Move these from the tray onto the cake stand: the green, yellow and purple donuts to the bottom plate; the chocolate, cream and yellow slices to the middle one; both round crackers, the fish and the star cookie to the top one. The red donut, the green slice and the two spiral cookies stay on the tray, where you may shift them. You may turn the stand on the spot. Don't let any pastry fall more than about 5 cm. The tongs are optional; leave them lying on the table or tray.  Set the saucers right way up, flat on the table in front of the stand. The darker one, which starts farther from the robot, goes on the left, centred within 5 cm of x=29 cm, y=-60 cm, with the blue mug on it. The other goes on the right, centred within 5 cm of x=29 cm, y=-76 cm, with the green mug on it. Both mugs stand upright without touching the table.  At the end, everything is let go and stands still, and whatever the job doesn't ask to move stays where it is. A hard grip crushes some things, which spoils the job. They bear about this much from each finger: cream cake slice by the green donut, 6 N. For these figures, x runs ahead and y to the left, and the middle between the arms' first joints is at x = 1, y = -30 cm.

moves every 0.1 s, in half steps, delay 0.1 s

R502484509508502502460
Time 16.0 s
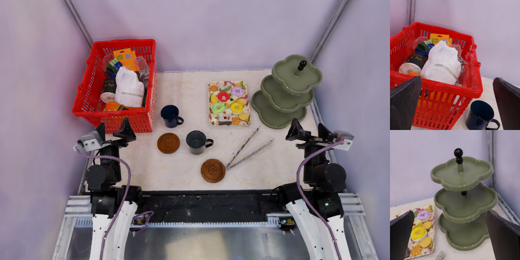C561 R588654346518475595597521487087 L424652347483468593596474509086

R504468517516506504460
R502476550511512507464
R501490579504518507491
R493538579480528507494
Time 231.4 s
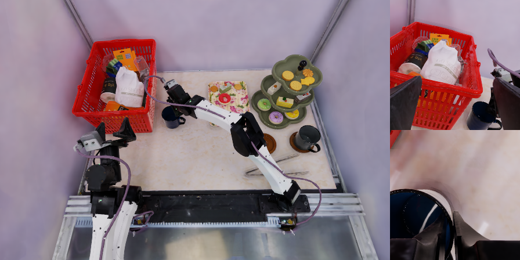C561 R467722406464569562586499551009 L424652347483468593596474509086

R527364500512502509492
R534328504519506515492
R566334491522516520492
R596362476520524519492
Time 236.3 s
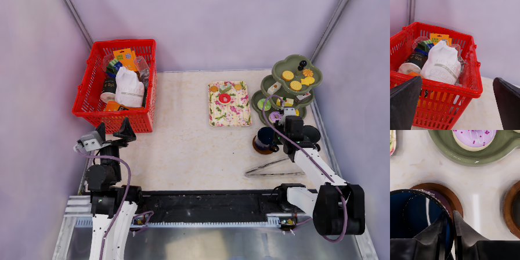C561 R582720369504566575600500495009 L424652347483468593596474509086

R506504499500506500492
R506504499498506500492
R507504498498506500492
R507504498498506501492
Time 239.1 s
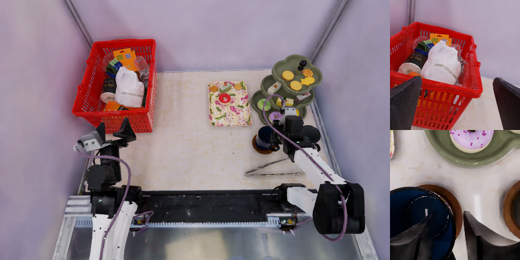C561 R583720370505566575600501492033 L424652347483468593596474509086

R501464471482500498500
R502444467482500498500
R501410469492502498500
R497388470499502498500
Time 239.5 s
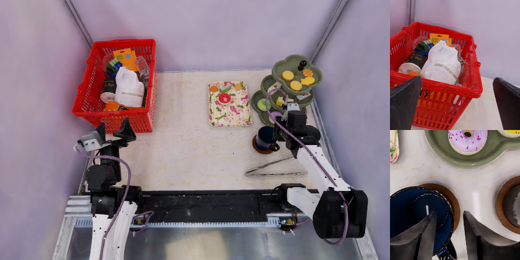C561 R583709369506566574600500491033 L424652347483468593596474509086

R492374467507502498500
R488368466511502497500
R486368466514502495500
R488370466514504495500
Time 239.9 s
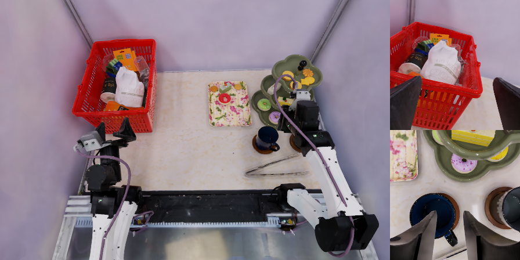C561 R581683368506556583600501492033 L424652347483468593596474509086

R489370469514504495500
R492368473514504495500
R492372475514504495500
R491374479514504495500
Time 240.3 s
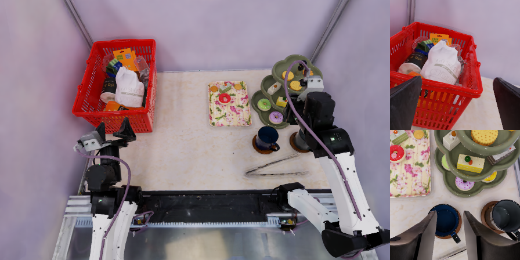C561 R578656364506541591600502493033 L424652347483468593596474509086

R487398486510502494500
R487422495505502495500
R489460502501500496500
R491480504499500496500
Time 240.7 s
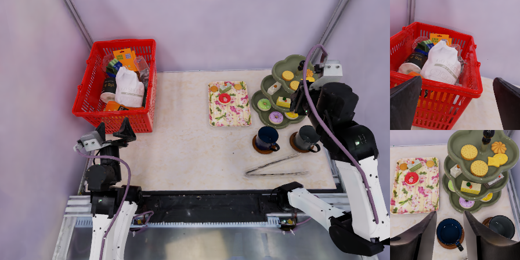C561 R575635362505530595600503494033 L424652347483468593596474509086

R495500505495500497500
R495508505495500497500
R496514507493500496500
R496520507493500496500
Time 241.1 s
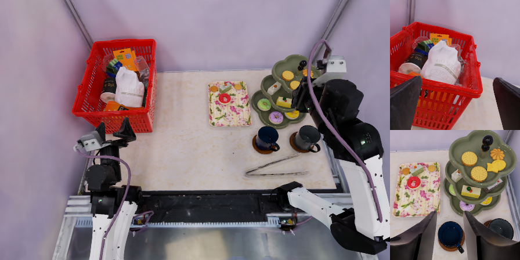C561 R575633361505529596600503494033 L424652347483468593596474509086

R496520507493500496500
R496518509493500496500
R496518507493500496500
R497516505494500499500
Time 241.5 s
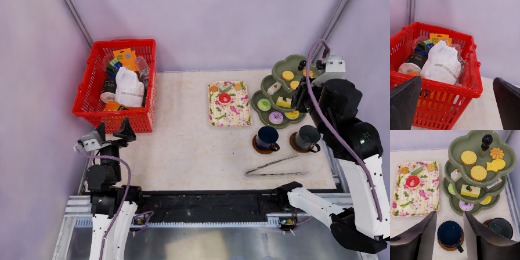C561 R575634362505530595600502494033 L424652347483468593596474509086

R498510501
R500504498
hold
R500504502
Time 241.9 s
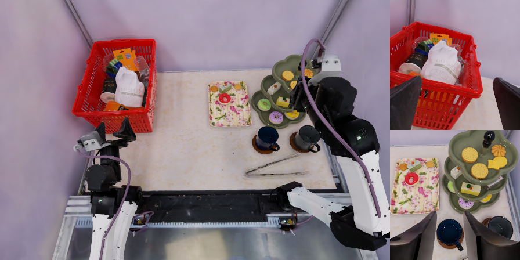C561 R574636363505532595600501494033 L424652347483468593596474509086

R500504502
hold
hold
hold
hold
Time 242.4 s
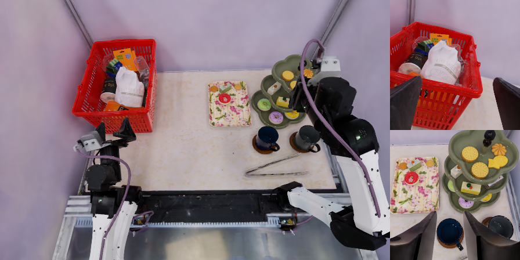C561 R574636363505533594600501494033 L424652347483468593596474509086

hold
hold
hold
hold
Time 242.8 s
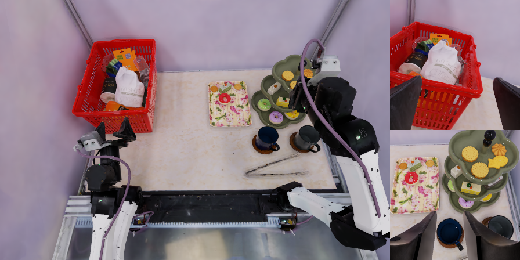C561 R574636363505533594600501494033 L424652347483468593596474509086

hold
hold
hold
hold
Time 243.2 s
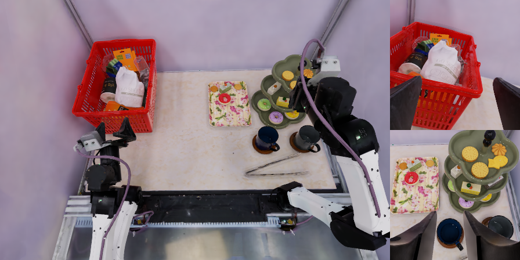C561 R574636363505533594600501494033 L424652347483468593596474509086

hold
hold
hold
hold
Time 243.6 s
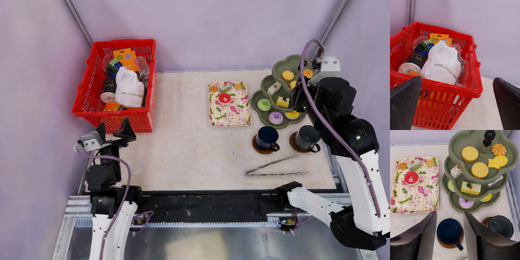C561 R574636363505533594600501494033 L424652347483468593596474509086

done
